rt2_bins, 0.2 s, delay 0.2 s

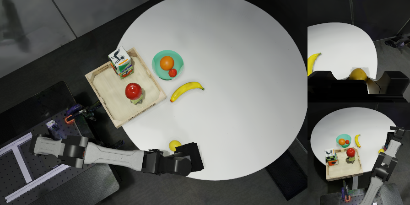R 530 -350 137, 78 -20 -59, -25 -97 0, 52. Camera 394 -290 1123, 11 21 -97, 87 -49 -1

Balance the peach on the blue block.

0 128 128 128 128 128 128 93
